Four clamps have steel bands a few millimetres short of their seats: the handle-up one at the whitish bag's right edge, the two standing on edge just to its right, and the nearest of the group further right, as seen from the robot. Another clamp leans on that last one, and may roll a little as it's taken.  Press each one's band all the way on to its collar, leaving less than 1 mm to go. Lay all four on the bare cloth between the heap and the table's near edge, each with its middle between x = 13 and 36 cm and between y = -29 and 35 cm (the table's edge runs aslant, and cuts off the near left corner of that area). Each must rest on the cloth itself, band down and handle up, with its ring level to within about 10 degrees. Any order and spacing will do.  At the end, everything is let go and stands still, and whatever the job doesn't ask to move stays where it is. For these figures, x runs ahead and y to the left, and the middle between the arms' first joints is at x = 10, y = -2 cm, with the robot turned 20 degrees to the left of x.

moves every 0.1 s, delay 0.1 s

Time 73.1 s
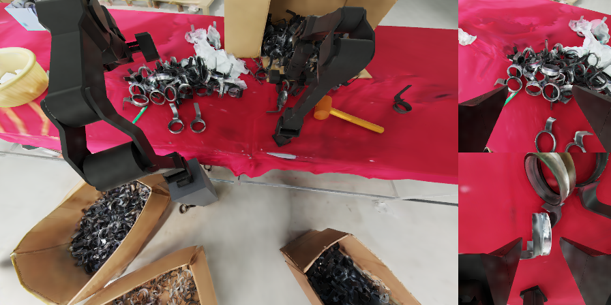C566 R569621383500600498600499492045 L421571366472566569593500538087

R500505501500500500460
R500501500500500500469
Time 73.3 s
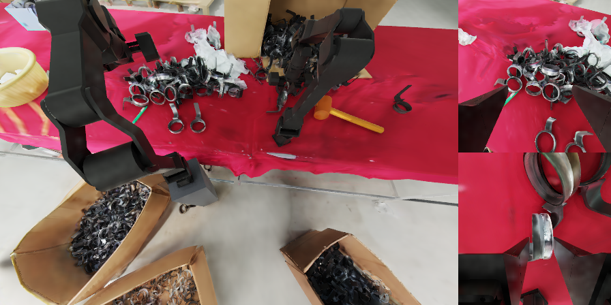C566 R569623383500600498600499492028 L421571366472566569593500538087

R500500500500500500476
R500500500500500500485
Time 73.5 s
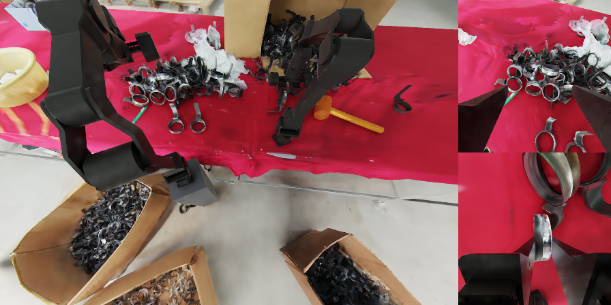C566 R569623383500600498600499492016 L421571366472566569593500538087

R500500500500500500485
R500500500500500500485
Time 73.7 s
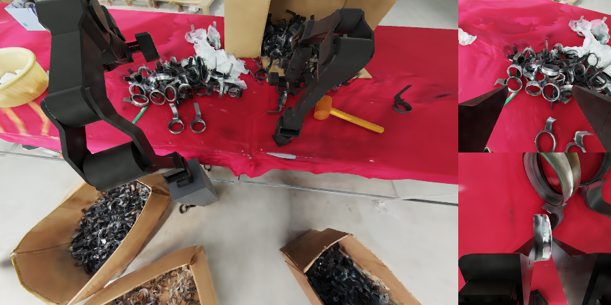C566 R569623383500600498600499492016 L421571366472566569593500538087

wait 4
R494499496
R488500492
R484500491
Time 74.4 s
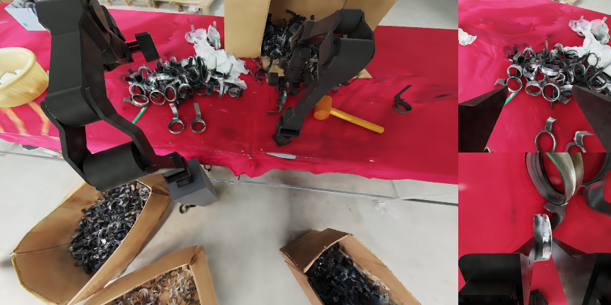C566 R567623382501600498600499493016 L421571366472566569593500538087

R484500491
R483499494
